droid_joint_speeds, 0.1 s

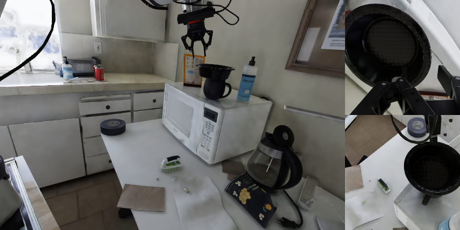R joints -7 26 7 -68 -11 112 -30, 767 -55 513, 29 -13 -95, -48 84 -26, 48. Camera 66 -518 540, 71 60 -38, 67 -74 9

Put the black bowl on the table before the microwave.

[0.00, 0.01, 0.02, 0.02, -0.02, -0.03, 0.00, 0.45]
